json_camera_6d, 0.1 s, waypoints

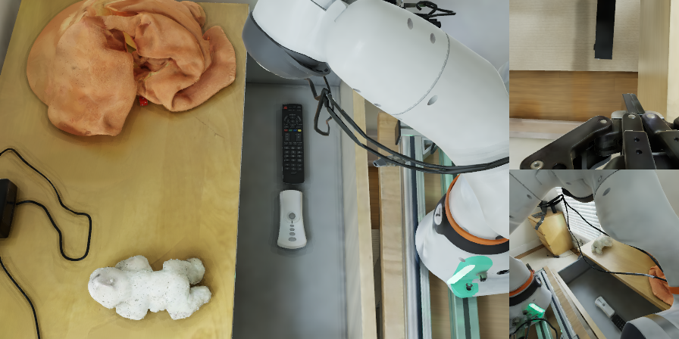R 259 -203 1339, 10 73 68, -99 3 11, 0. Camera 1033, 0 -48 -88
{"arm": {"position": [0.259, -0.203, 1.339], "rotation": [-0.059, 0.682, -0.729, -0.993, 0.031, 0.110], "gripper": 0.000}}

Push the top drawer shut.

{"arm": {"position": [0.252, -0.198, 1.355], "rotation": [0.022, 0.686, -0.727, -0.993, -0.071, -0.097], "gripper": 0.000}}
